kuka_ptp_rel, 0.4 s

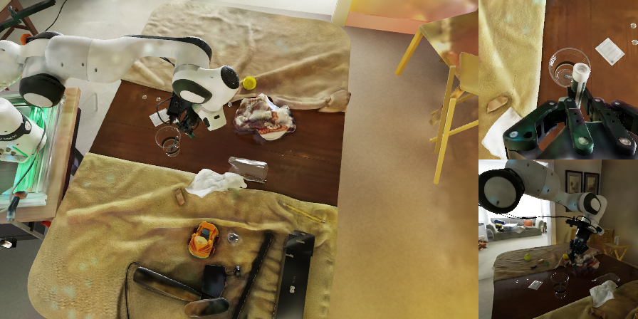R joints -10 55 5 -50 -1 74 8, 633 -63 211, -50 12 -86, 21 98 2, 17. Camera 785 -743 1252, 3 46 -89, 100 -7 0

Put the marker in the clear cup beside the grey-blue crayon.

PTP_REL {A1 0.01, A2 -0.42, A3 -0.01, A4 -0.65, A5 -0.10, A6 0.81, A7 -0.25}
GRIP(0.0)
